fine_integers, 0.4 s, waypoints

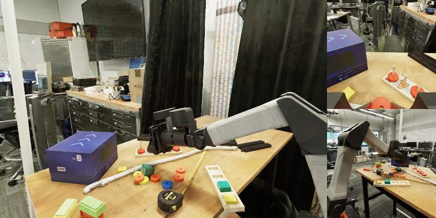R 571 79 82, 96 6 -26, 6 -100 -2, 32. Camera 67 476 393, 72 -66 -23, -68 -73 -2
57078,7878,8225,-24536,-614,-18794,3216

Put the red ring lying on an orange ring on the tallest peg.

63022,4602,8524,-25193,1814,-19510,1992
